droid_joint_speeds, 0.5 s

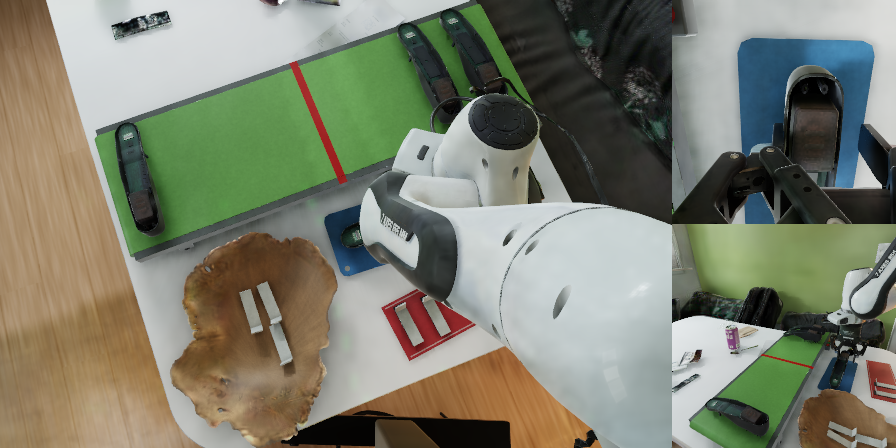R joints 7 23 -4 -131 6 155 -114, 522 18 50, -1 0 -100, -93 -36 1, 59. Camera 298 178 854, 24 0 -97, 5 -100 1

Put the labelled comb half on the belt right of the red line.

[0.00, -0.01, 0.00, -0.01, -0.01, 0.01, 0.01, 1.00]
